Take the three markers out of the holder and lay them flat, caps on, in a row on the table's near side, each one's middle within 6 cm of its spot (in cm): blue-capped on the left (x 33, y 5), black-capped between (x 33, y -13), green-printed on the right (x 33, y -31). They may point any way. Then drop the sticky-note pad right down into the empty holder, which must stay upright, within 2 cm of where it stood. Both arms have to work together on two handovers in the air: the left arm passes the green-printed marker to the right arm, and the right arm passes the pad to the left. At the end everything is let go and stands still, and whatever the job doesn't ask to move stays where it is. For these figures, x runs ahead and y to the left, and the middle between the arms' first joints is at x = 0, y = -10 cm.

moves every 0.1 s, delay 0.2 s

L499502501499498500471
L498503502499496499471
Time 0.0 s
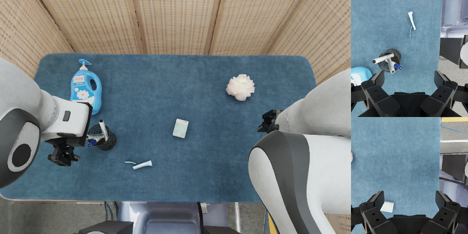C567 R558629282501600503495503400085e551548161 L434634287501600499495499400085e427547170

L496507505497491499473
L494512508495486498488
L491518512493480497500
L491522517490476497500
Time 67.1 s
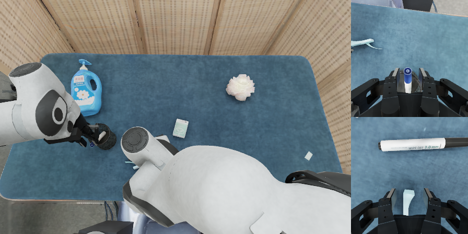C567 R476701283502600499536498407046e530551234 L423674297510596473401507486034e426540219

R494502500 L502510504
R494501500 L502509504
R494500500 L502508505
R494500500 L502508505
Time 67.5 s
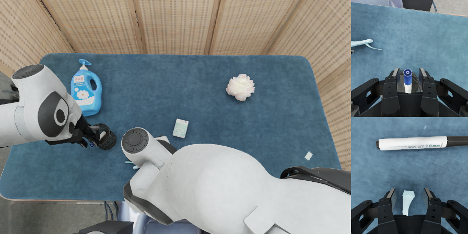C567 R475702283502600499536498407046e529552235 L423675296510596473401507486034e426540220

R495500499 L502508504
R497501498 L501506505
L500503505
L499500504
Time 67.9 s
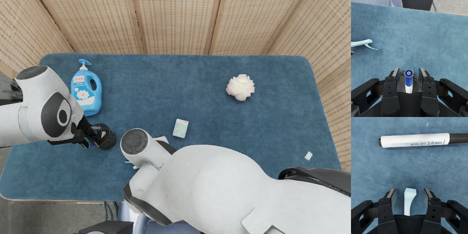C567 R474702283501600500536500407046e529552235 L424677297510595472401506487034e426541222

L499498503
L500497500
L501497499
L502497498
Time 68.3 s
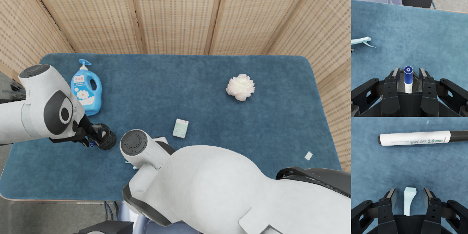C567 R474702283500600500536500407046e528552235 L423678298510596472401506487034e426541224

L502497497
L502497497
L502497497
L502497497
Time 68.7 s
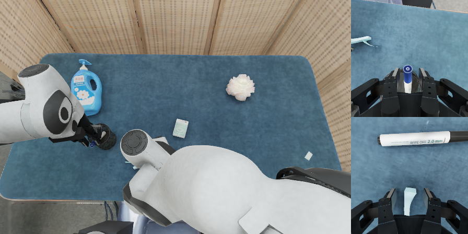C567 R474702283500600500536500407046e528552235 L423678298510595472401506486034e426541224

L501497498
L501497498
L501497498
L501497499
L500498499
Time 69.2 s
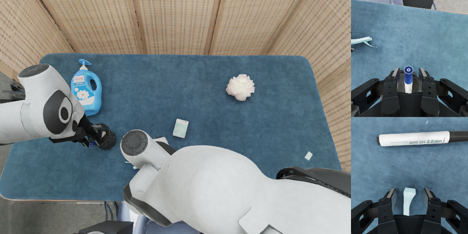C567 R474702283500600500536500407046e528552235 L424677298510595471401506486034e426541224

hold
hold
hold
hold
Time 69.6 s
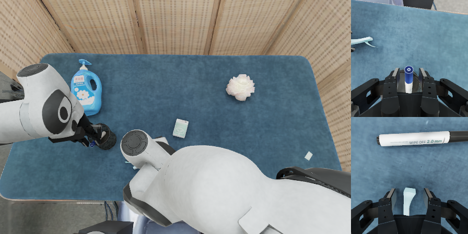C567 R474702283500600500536500407046e528552235 L424677298510595472401506486034e426541223

L500501498
R500498501500500500460 L500501499500501501466
R500498501500500500460 L500501499500501501466
R500498501500500500460 L500500500500501501467
R500498500500500500470 L500500500500501501484
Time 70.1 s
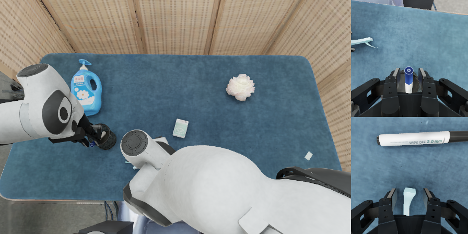C567 R474702283500600500536500407024e528552235 L424677297510595472401506486016e426541223

R500498500500500500482 L500500500500501501485
R500498500500500500482 L499500500500501501485
R500498500500500500482 L499500500500500501485
R500498500
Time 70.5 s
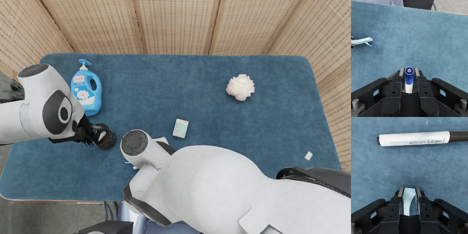C567 R474702283500600500536500407018e528552235 L424677297510595472401506486015e426541223

hold
hold
hold
hold
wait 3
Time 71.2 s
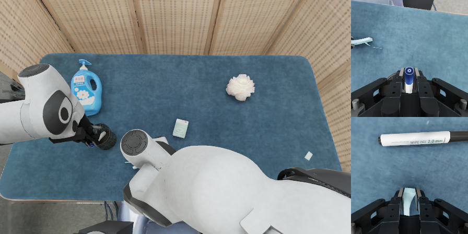C567 R474702283500600500536500407018e529552235 L424677297510595471401506486015e426541223

R501497499 L500498500
R501493499 L500496499
R503484500500501500490 L502488496
R504475501500502501490 L503480493
R512468504502505503490 L505467489
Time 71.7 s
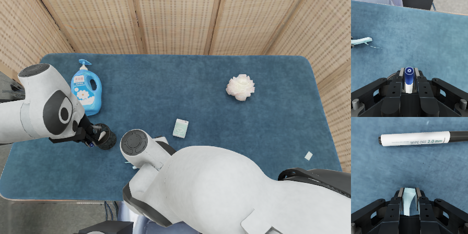C567 R474700283500600501536500407018e530550233 L424676297509595472401505486015e426541221

R519465506503508505490 L507457485
R529468509505512507490 L508451483
R535473510506515508490 L508449482
R531481509506513508490 L507458484
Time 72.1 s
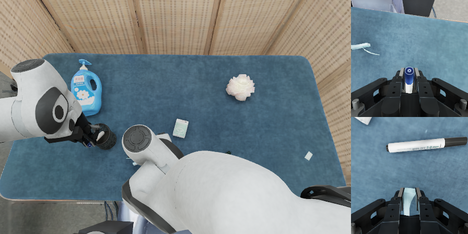C567 R478691287496600504527505404018e535546227 L426665294509595471401505486015e427540212

R533484511507515510490 L508463485500498501490
R534485513508517512490 L509466487500496502490
R527488511506513510490 L508476490499497502490
R530486513507514510490 L510482494498493504490
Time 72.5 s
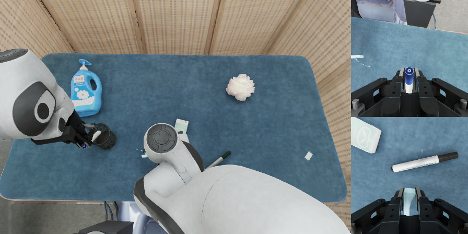C567 R487687290489599510513512401018e539543220 L427654290509596472401505484015e427539201

R532484515507516511490 L511486496498489506490
R525486513506513510490 L509491498497491506490
R529484515506513510490 L510494501497488507490
R532483517506515512490 L511495503497485509490
